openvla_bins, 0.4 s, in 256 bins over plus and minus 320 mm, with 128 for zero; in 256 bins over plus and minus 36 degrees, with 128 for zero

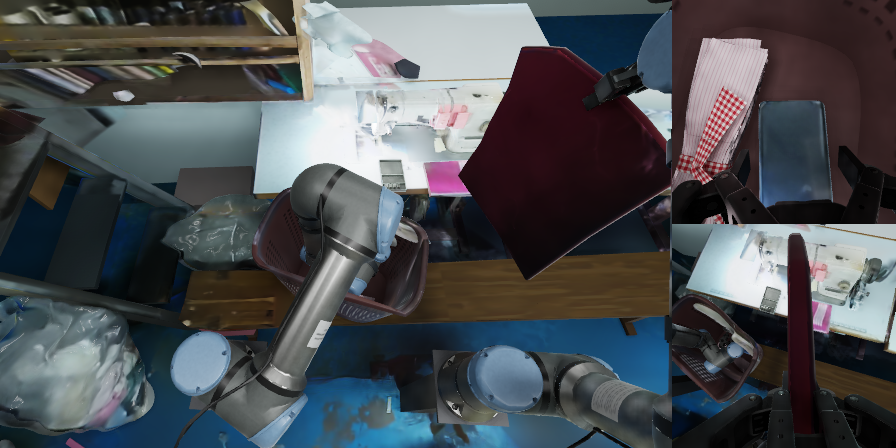R 425 -201 569, -17 15 97, 94 -26 21, 16. L 10 187 1308, -39 36 85, 9 -90 43, 84. Camera 978, 0 -49 -87

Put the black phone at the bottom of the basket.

128 128 128 128 128 128 1 128 125 121 128 128 128 243
